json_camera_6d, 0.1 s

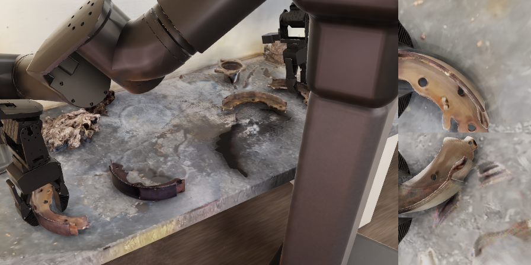R 330 -141 1310, 15 90 41, 74 -38 56, 49. L -325 175 851, 1 83 56, 72 -40 56, 50. Camera 635, 0 -83 -56
{"right": {"position": [0.330, -0.141, 1.310], "rotation": [-0.656, -0.216, 0.723, 0.739, -0.377, 0.558], "gripper": 0.049}, "left": {"position": [-0.325, 0.175, 0.851], "rotation": [-0.690, -0.402, 0.602, 0.724, -0.396, 0.565], "gripper": 0.050}}

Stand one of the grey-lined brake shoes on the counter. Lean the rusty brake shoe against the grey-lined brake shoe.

{"right": {"position": [0.331, -0.143, 1.311], "rotation": [-0.661, -0.220, 0.717, 0.734, -0.386, 0.558], "gripper": 0.005}, "left": {"position": [-0.328, 0.176, 0.848], "rotation": [-0.692, -0.402, 0.600, 0.722, -0.391, 0.571], "gripper": 0.006}}
